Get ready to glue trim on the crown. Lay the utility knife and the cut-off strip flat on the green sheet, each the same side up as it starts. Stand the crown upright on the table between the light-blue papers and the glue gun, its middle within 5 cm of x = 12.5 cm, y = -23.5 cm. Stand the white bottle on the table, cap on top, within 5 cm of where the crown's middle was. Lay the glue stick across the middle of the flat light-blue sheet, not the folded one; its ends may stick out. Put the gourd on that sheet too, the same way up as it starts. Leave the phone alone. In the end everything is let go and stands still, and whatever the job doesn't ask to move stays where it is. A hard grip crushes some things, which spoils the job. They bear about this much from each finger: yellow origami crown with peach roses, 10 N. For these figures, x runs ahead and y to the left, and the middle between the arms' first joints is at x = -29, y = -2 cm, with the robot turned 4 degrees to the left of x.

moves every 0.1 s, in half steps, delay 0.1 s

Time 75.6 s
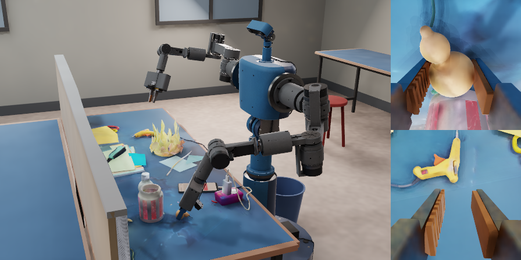C521 R443671814474588460416500555019 L488709583458590508481500402031

L500452500500500500495
L500404500500500500505
L498438499
L498486499
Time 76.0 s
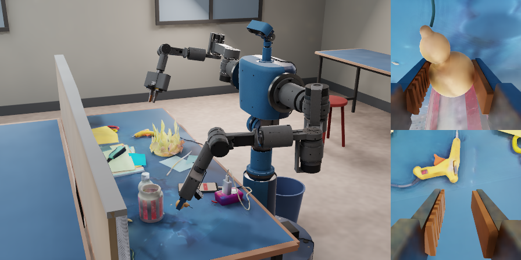C521 R443671814474588460416500555019 L488698583458590508481499402031

hold
hold
L497502509
L487504536501500498500
L475508570499502496500
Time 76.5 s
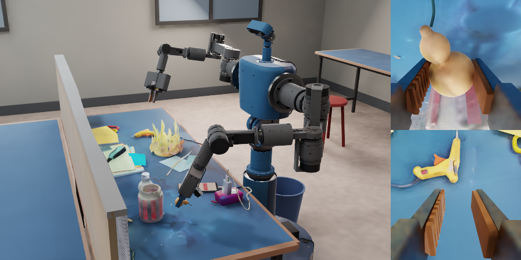C521 R443671814474588460416500555019 L487697585458590508482500402031

L467510603499504496500
L464510634499504496500
L465510655498504495500
L471508673498506495500
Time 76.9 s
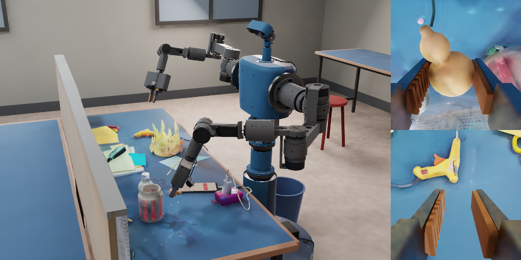C521 R443671814474588460416500555019 L480699609461592508481501402031

L481506687499506497500
L494504692
L507502690497504503500
L517500681498504506500
